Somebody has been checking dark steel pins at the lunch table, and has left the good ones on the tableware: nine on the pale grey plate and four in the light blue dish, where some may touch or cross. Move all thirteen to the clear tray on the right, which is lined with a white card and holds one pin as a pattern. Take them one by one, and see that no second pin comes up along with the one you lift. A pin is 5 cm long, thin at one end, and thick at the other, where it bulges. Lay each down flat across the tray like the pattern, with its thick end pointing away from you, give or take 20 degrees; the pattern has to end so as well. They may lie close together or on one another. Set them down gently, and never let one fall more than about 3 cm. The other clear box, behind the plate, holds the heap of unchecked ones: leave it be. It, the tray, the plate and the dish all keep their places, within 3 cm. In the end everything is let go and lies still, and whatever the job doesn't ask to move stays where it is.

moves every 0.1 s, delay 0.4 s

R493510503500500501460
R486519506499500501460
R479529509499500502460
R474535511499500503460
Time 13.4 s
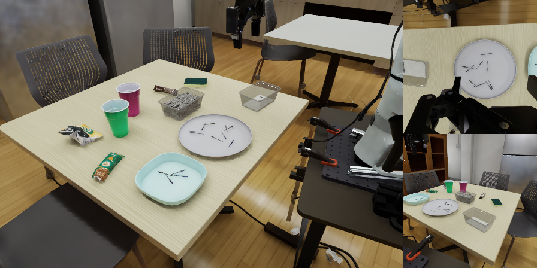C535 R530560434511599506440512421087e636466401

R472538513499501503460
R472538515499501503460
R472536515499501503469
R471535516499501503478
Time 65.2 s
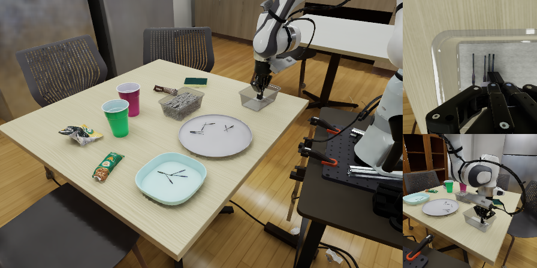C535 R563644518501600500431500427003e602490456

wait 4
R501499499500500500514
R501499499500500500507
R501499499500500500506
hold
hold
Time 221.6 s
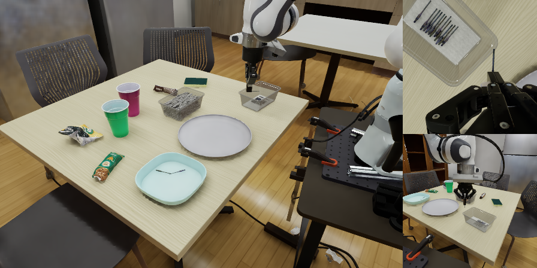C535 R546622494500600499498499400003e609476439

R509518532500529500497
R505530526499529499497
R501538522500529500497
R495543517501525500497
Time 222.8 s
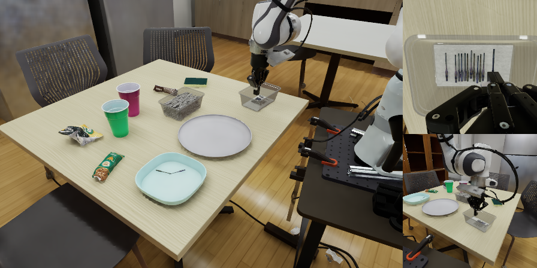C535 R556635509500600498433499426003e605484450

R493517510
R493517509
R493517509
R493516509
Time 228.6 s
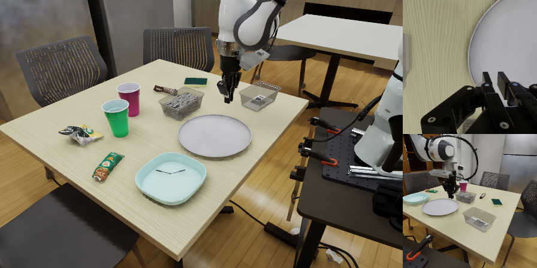C535 R522622468501600501445501417016e599477431

R458510464499497500500
R459510463499497500500
R460509463499497499500
R460509463499496499500
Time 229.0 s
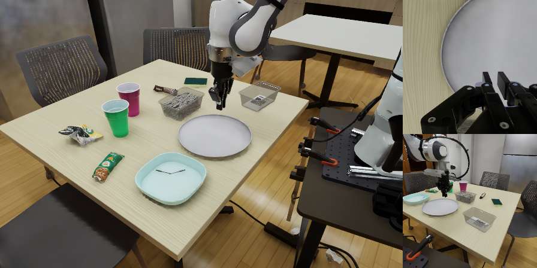C535 R514622456500600501448501415016e596478429

R461509463498496499500
R461510463498497498500
R462510463498497498500
R461510463499497498500
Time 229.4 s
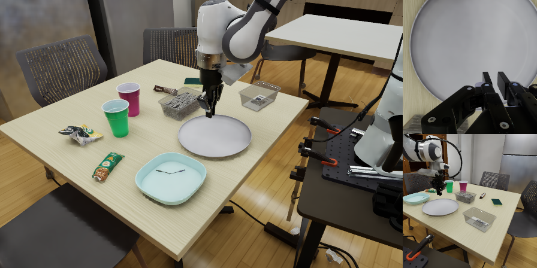C535 R505623445499600502451501413016e591480427

R461510462499497498500
R461510461499497498500
R461510461499497498500
R461511461499497498500
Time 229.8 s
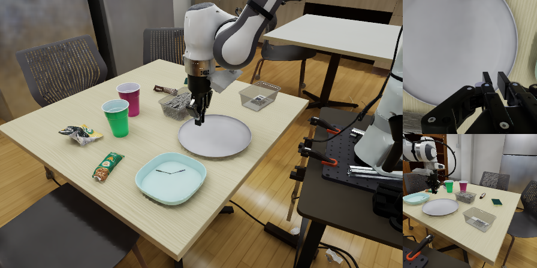C535 R496624434498600501455500411016e586483425

R461511461499497498500
R461511461499497498500
R462514461499496497500
R462517461499496497500
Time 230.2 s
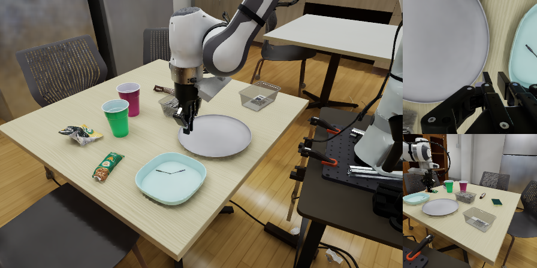C535 R488624424498600501457500410016e581486423

R465524465499497498500
R467530468499497498500
R476527479
R482530486
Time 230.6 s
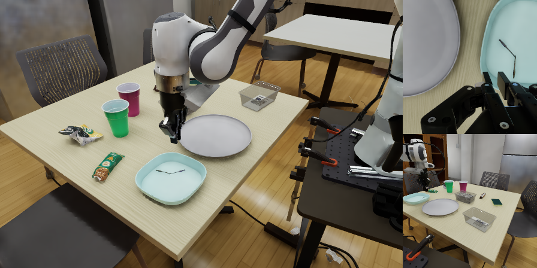C535 R478626412498600501462500408016e575491420

R486530492
R488526495500499498500
R489526496
R490525496
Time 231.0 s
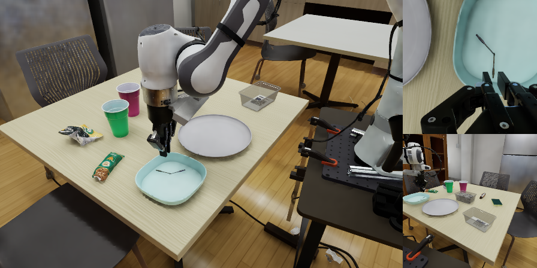C535 R473631405498600500464500407016e569496418

R491524497
R491520497
R490518497
R490517497
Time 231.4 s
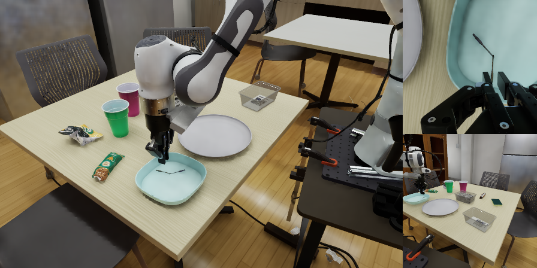C535 R472636404500600500465500406016e566501418

R490518496
R491516496
R491517496
R491516497
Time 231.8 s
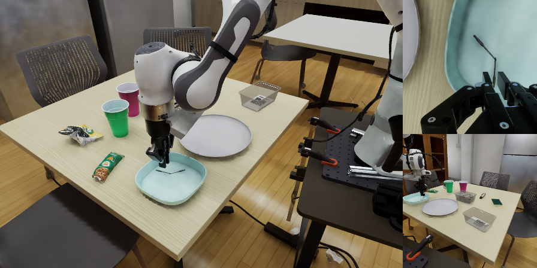C535 R472640404501600500465500406016e564503418

R491514497
R491512497
R491511497
R491510497
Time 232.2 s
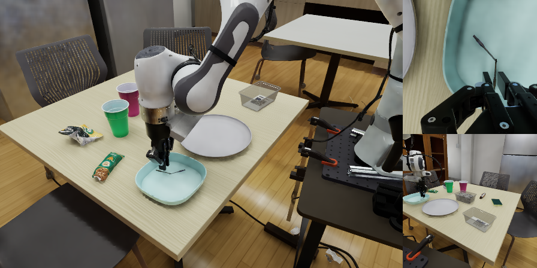C535 R472642404501600500465500406016e564504418

R493509497
R495507498
R497504499
hold
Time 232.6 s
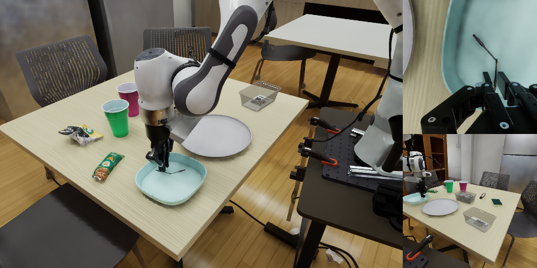C535 R471643404500600500465500406016e563506418

hold
R502499500
R502499500
R502499500
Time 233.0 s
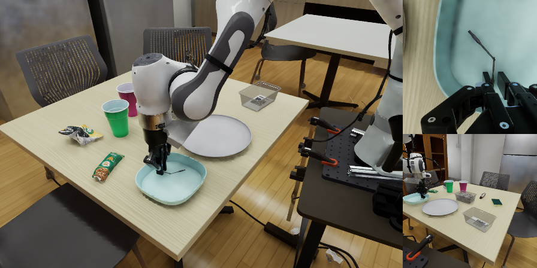C535 R469646403500600500465500406016e561508417

R502499500
R502499500
R502499500
R502499500
R502499500
hold
R501500500
R501500500500499500484
R501500500500499500484
R501500500500499500487
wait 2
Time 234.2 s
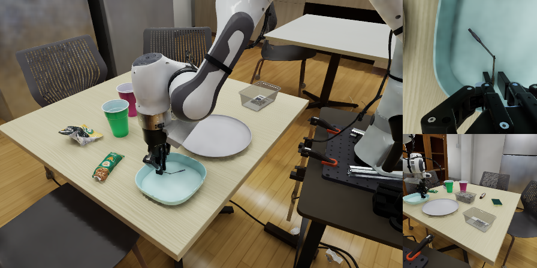C535 R469646403500600500465500406013e561508417

hold
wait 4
R501494500
R501488500
R501480500
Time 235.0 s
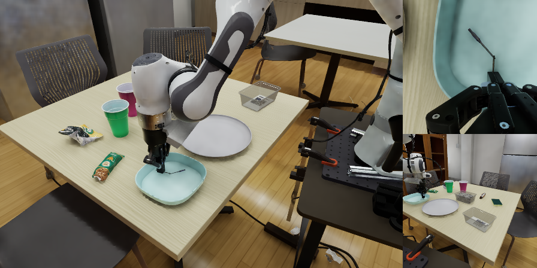C535 R469646403500600500465500406003e561508417

R501473500
R502469499
R504469499
R505476498
